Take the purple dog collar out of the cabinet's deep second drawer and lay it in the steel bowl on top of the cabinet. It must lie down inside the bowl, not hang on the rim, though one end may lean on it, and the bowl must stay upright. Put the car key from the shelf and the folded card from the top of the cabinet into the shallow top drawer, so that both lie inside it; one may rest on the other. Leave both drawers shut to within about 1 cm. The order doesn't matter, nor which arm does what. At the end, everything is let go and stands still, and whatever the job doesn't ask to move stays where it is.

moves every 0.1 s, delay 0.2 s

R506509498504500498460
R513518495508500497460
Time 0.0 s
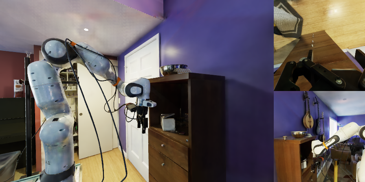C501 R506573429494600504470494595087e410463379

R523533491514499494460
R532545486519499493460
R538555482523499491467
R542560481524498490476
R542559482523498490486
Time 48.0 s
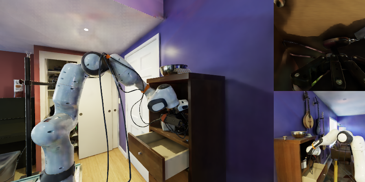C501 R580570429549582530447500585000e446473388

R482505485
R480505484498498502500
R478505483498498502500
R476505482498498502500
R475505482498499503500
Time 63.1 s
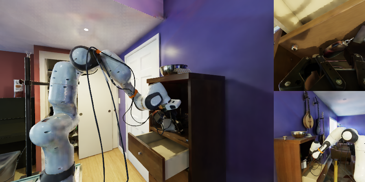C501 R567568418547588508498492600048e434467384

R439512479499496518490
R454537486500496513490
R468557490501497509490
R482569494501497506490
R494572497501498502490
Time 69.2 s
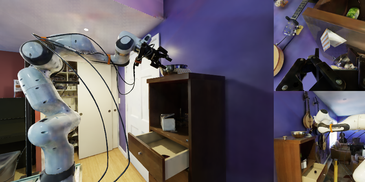C501 R551465415582556490476550583063e389465384

R507495502
R506496501
R506498500
R505501500
R503502500
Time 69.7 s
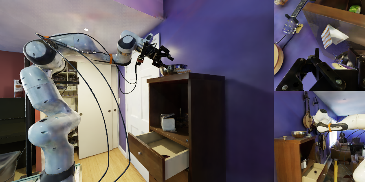C501 R553464415583555490476550583063e392464384

hold
hold
R498500500
R498500500
R498500500
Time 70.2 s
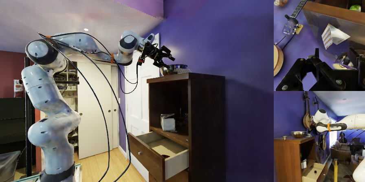C501 R554464415582556490476550584063e394464384

R498500500
R498500500
R498500499
R498500499
R498500499
R505509497500499499470
R513518496500498499470
R519522495500498499473
R525523495500498499483
R527519496501498499493
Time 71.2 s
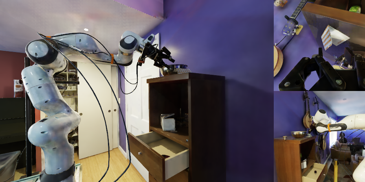C501 R555467415582557490476550583040e395464384

R526516498
R520510499
R514504500
R509500501501499497500
R507498501501499497500
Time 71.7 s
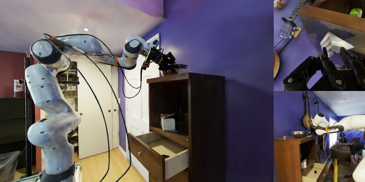C501 R561473413581558490475550583033e398463384

R507498501501499497500
R506498501
R506500500
R504501499
R502502499
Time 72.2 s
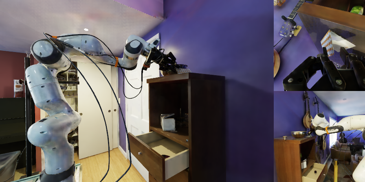C501 R562472414582556491476550583033e399463384

hold
hold
hold
hold
hold
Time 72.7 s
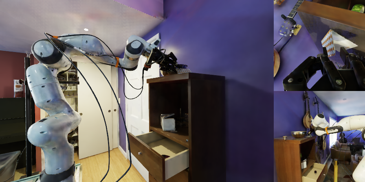C501 R563472413583555491476550583033e400463384

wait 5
R499499500500500500468
R499500500500500500468
R500500500500500500471
R500500500500500500481
R500500500500500500491
R500503502
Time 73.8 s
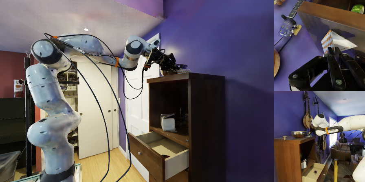C501 R563472413583555491476550583004e399463384

R501506504
R501507504
R501507504
R501507504
R501506504
R501506504
R501506504
R501505504
R501504504
R501501504
R501499504
R494492502
R488485500501500499498
R471478495
R455471488501500498498
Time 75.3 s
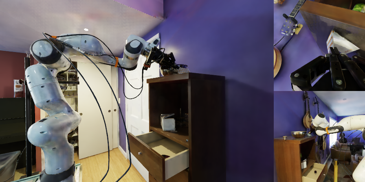C501 R562471413583554491476550583002e397464384

R439473479500501499499
R430478472499501500499
R431500472497502502499
R436519476497502504499
R448545483496503506499
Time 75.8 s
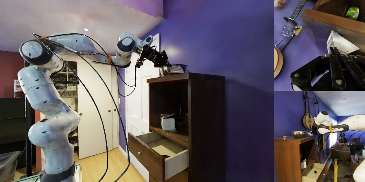C501 R547468412582556491476549584002e387466383

R458563489496504508499
R466583495496506511498
R471600501496507513498
R474613505496508515500
R477614507495507514495
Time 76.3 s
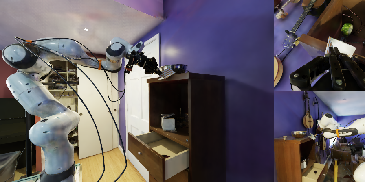C501 R534483409578561486476550583005e374470382

R481608508495506513495
R485591505495507510500
R491578501496507506500
R496573501496506505500
R500574502497505503499
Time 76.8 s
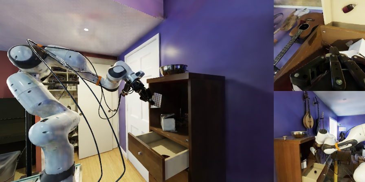C501 R523532414560576475473549583002e375470386

R503575504498504502499
R508576505
R511576506
R513568506
R514560507
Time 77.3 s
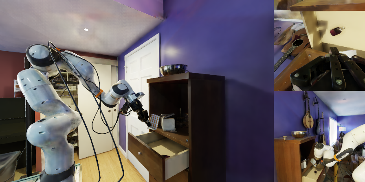C501 R519565416554578468474551582002e386467393

R515544507503501498499
R516532507503500498499
R516520506503500498499
R518512506502500498499
R518501506502500497499
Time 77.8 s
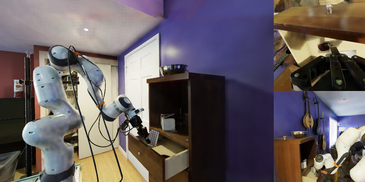C501 R518587416553579468474551582002e401465398

R519495506502500497499
R519490505502500497499
R518488503501499497499
R517487502501499497499
R517487502501499497499
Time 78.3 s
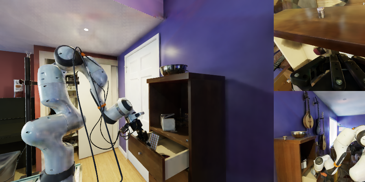C501 R519591417552579469475550583002e406465398

R515489501
R510493501
R504497501
hold
hold
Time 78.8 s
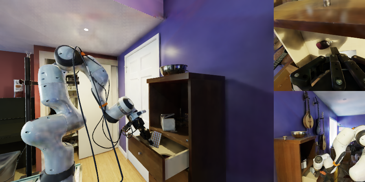C501 R523588417555578470476550583002e407465398

hold
hold
R499501499499500500540
R499501499499500500540
R496490501499500500540
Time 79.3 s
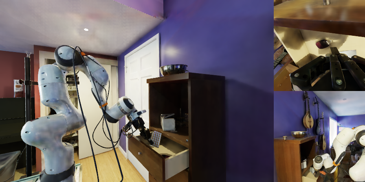C501 R523588418555578470475550583004e407465398

R493480502500501500540
R488462502500501500540
R483446500499500499540
R477446487500499500540
R473452476501499502535
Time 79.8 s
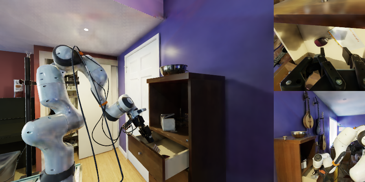C501 R522582420553580472474547584052e401465396

R466469459509496509526
R462483449516494515517
R458495444522491520508
R455502445525489523500
R457512456524489522500
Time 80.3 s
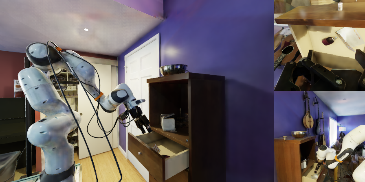C501 R516570410547586481467537587087e386466386

R460519468522489519500
R470534486516492513500
R478545499511494509500
R489544510507496506500
R501539515505497503500
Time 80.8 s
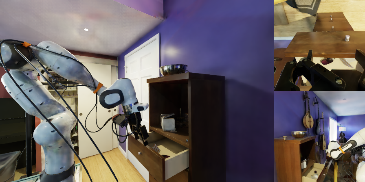C501 R504577391526596508454505589087e382468368

R505526514504498502500
R504516510503499501500
R502508507503499501500
R502502506
R501500506503499501500
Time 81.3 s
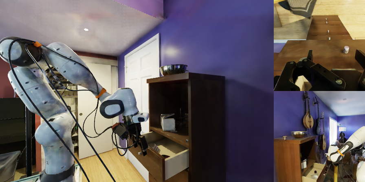C501 R504587393523597510452502588087e390466368

R501499506503499501500
R501500505
R500500503
hold
hold
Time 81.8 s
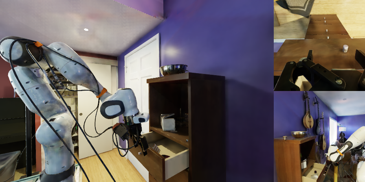C501 R505587394523596513452500587087e391465367

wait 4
R503500502
R508500505
R512500507
R515501509
R519502510
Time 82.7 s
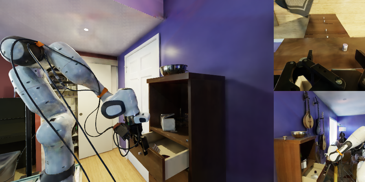C501 R506587396523596513451500587087e393465367

R523502512
R532501517
R540501521
R552501528
R562501534
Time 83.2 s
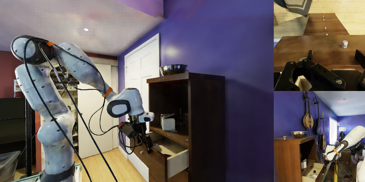C501 R511587399521597513451499587087e400464370

R569501537
R573501539
R568501536
R561502532
R549502525
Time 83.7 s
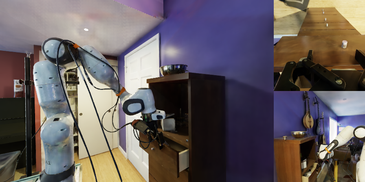C501 R530587409521597513451499587087e418463378

R538502519
R528501514
R523500512
R515498509
R510498507
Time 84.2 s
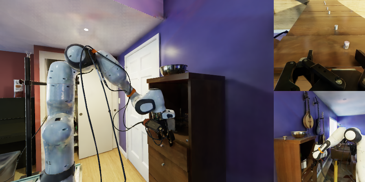C501 R545588417522597513451500587087e431466386

R508497506
R508497506
R501494503
R494490500
R478484495499501500500
R463478490499501501500
R451474485499501502500
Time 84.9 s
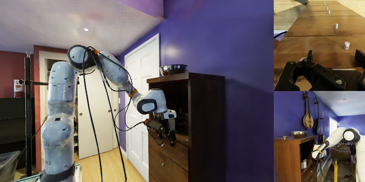C501 R546588417521597512451500587087e431466386

R444472482499501502500
R448475482
R455479483499502501500
R467486487
R477491490
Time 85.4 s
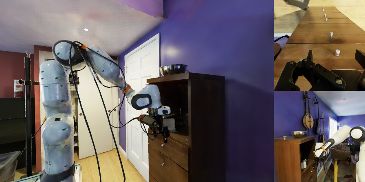C501 R534581414518598511450499587087e422464380

R485496493
R489498493
R491498494
R492498494
R492497495
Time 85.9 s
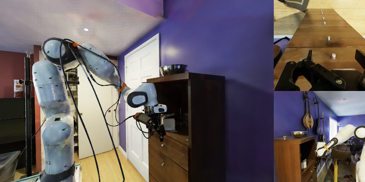C501 R529579413518598512450499587087e416463377

R494497497
R496497499
R498498500
hold
hold
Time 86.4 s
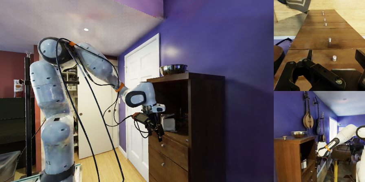C501 R527578411519598510452500588087e413463376

R501502500
R502502500
R502502500
R502501500
R502501500
R502501500
R502501500
R502501500
R502501500
R502501500
R502500500
R502500501
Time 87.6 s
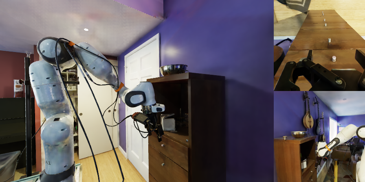C501 R527578411518598510452500588087e413463376

R502499501
R502499501
R502499501
hold
hold
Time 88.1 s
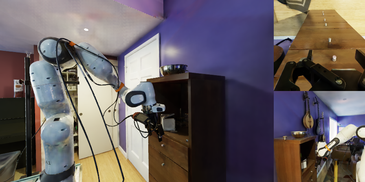C501 R527578411518598510452500588087e413463376

done
